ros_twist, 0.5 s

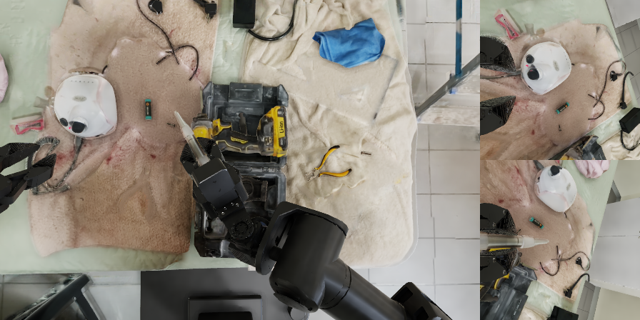R 377 54 154, 68 38 -62, 49 -87 -1, 18. L 361 337 178, 49 -28 -82, -48 -88 1, 32. Camera 292 -6 860, 8 -4 -100, -1 -100 4

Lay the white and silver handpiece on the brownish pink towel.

right_twist: {linear: {x: -0.064, y: 0.184, z: -0.154}, angular: {x: 0.00, y: -0.01, z: 0.28}}
right_gripper: {position: 0.000}
left_twist: {linear: {x: 0.000, y: 0.000, z: 0.000}, angular: {x: 0.00, y: 0.00, z: 0.00}}
left_gripper: {position: 0.032}
